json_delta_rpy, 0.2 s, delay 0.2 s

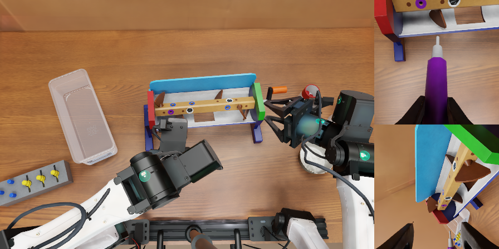R 276 -171 302, 59 61 -52, -53 -19 -83, 45. L 182 60 269, 49 -6 -87, -6 -100 4, 18. Camera 29 40 917, 33 -1 -94, -2 -100 1

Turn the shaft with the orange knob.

{"right": {"position": {"x": 26.0, "y": -40.5, "z": -24.6}, "rotation": {"roll": 3.5, "pitch": 4.8, "yaw": -2.4}, "grip": 0.48}, "left": {"position": {"x": 17.4, "y": 2.1, "z": -13.4}, "rotation": {"roll": 0.5, "pitch": -0.1, "yaw": 0.2}, "grip": 0.05}}
